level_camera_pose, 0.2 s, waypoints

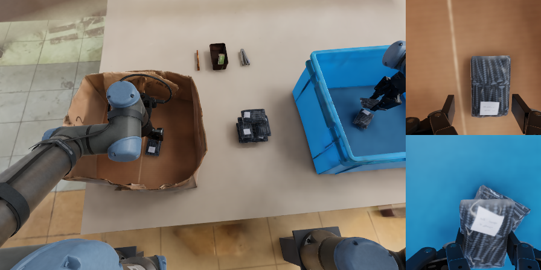R 706 756 463, -18 97 -14, -18 -17 -97, 45. L -193 771 305, 0 100 0, 100 0 -9, 65. Camera 835, 2 92 39, 100 -2 0
R676689366482597486482483403045 L452693326500600500600500491065

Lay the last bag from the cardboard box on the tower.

R676689366482597486482483403006
